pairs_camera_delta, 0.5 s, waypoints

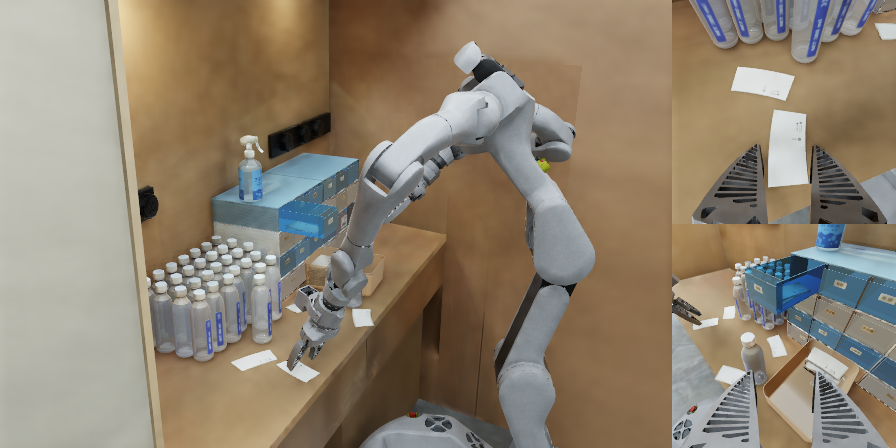R 148 -27 2202, -71 70 -3, -35 -32 88, 77. L -91 360 1789, -34 71 61, 70 -24 67, 67. Camera 991, 0 -94 -34

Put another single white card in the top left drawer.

R: position x=+0 y=+0 z=+0 rotation rx=+0.0 ry=-0.1 rz=+0.0 grip=-1 | L: position x=+9 y=+21 z=+3 rotation rx=-0.1 ry=+0.0 rz=-0.6 grip=-3
